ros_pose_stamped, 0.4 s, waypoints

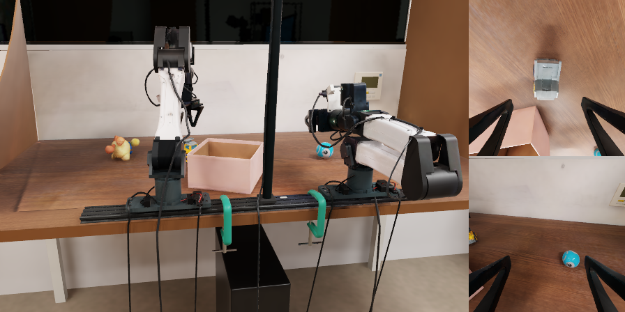R 234 -222 174, 98 11 -16, 12 -99 4, 93. L 416 189 121, -1 0 -100, 79 -61 0, 92. Camera -875 224 422, 94 -15 -30, -16 -99 0
right_pose: {position: {x: 0.2341, y: -0.2216, z: 0.1735}, orientation: {x: -0.760, y: -0.057, z: -0.647, w: 0.024}}
right_gripper: {position: 0.0930}
left_pose: {position: {x: 0.4157, y: 0.1892, z: 0.1210}, orientation: {x: -0.898, y: -0.441, z: 0.002, w: 0.001}}
left_gripper: {position: 0.0922}

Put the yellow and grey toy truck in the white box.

left_pose: {position: {x: 0.4076, y: 0.1917, z: 0.0553}, orientation: {x: -0.914, y: -0.405, z: 0.019, w: 0.012}}
left_gripper: {position: 0.0927}
